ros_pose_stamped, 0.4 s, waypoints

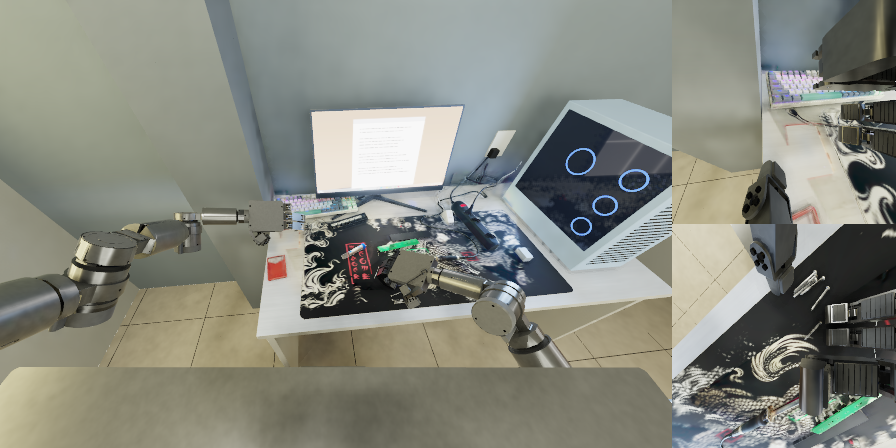R 400 -219 28, -11 -27 -96, -92 -33 20, 58, tips -60 -58 142, -73 -122 140, -51 -144 139, -5 -90 65. L 613 196 75, 38 22 -90, 57 -82 4, 89, tips -60 65 141, -78 163 130, -56 190 129, -11 105 33. Base. Camera 57 -1 686, 69 -1 -72, 0 -100 1
right_pose: {position: {x: 0.3997, y: -0.2190, z: 0.0279}, orientation: {x: 0.815, y: -0.560, z: 0.029, w: 0.143}}
right_gripper: {position: 0.0580}
right_thumb: {thumb_x: -0.0605, thumb_y: -0.0579, thumb_z: 0.1423}
right_index: {index_x: -0.0727, index_y: -0.1221, index_z: 0.1396}
right_middle: {middle_x: -0.0509, middle_y: -0.1444, middle_z: 0.1394}
right_ring: {ring_x: -0.0055, ring_y: -0.0902, ring_z: 0.0648}
left_pose: {position: {x: 0.6127, y: 0.1960, z: 0.0751}, orientation: {x: -0.929, y: -0.293, z: -0.219, w: 0.050}}
left_gripper: {position: 0.0890}
left_thumb: {thumb_x: -0.0601, thumb_y: 0.0645, thumb_z: 0.1407}
left_index: {index_x: -0.0780, index_y: 0.1633, index_z: 0.1303}
left_middle: {middle_x: -0.0565, middle_y: 0.1899, middle_z: 0.1289}
left_ring: {ring_x: -0.0109, ring_y: 0.1046, ring_z: 0.0325}
base: {forward: 0.0000, left: 0.0000, turn_left: 0.000}

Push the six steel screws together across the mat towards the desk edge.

right_pose: {position: {x: 0.3974, y: -0.2160, z: 0.0279}, orientation: {x: 0.808, y: -0.571, z: 0.027, w: 0.145}}
right_gripper: {position: 0.0611}
right_thumb: {thumb_x: -0.0601, thumb_y: -0.0579, thumb_z: 0.1422}
right_index: {index_x: -0.0732, index_y: -0.1230, index_z: 0.1400}
right_middle: {middle_x: -0.0511, middle_y: -0.1449, middle_z: 0.1395}
right_ring: {ring_x: -0.0055, ring_y: -0.0902, ring_z: 0.0647}
left_pose: {position: {x: 0.6127, y: 0.1962, z: 0.0751}, orientation: {x: -0.929, y: -0.294, z: -0.219, w: 0.050}}
left_gripper: {position: 0.0905}
left_thumb: {thumb_x: -0.0600, thumb_y: 0.0651, thumb_z: 0.1404}
left_index: {index_x: -0.0778, index_y: 0.1629, index_z: 0.1303}
left_ring: {ring_x: -0.0110, ring_y: 0.1046, ring_z: 0.0323}
base: {forward: -0.0001, left: -0.0001, turn_left: 0.000}
